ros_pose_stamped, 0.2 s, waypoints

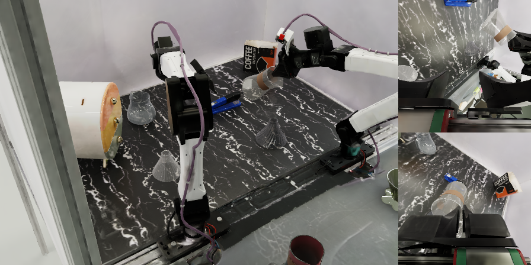R 306 -222 216, 85 35 -39, 46 -86 23, 6. L 295 83 219, 19 -69 -70, -20 -72 66, 77. Camera -616 690 938, 66 -43 -62, -54 -84 0
right_pose: {position: {x: 0.3057, y: -0.2221, z: 0.2158}, orientation: {x: -0.790, y: -0.266, z: -0.551, w: 0.038}}
right_gripper: {position: 0.0060}
left_pose: {position: {x: 0.2948, y: 0.0829, z: 0.2191}, orientation: {x: 0.919, y: -0.059, z: 0.126, w: 0.368}}
left_gripper: {position: 0.0769}

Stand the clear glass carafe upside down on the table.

right_pose: {position: {x: 0.3160, y: -0.2096, z: 0.2526}, orientation: {x: -0.714, y: -0.272, z: -0.645, w: 0.030}}
right_gripper: {position: 0.0000}
left_pose: {position: {x: 0.3042, y: 0.0425, z: 0.2407}, orientation: {x: 0.880, y: -0.037, z: 0.107, w: 0.462}}
left_gripper: {position: 0.0777}
